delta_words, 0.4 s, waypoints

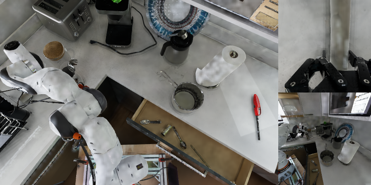R -619 984 403, -13 98 -17, -70 3 71, 54. Camera 1015, 0 94 34, 100 0 0

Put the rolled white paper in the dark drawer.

R left 5 down 7 away 4 tipaway 1 ccw 1 tipleft 1
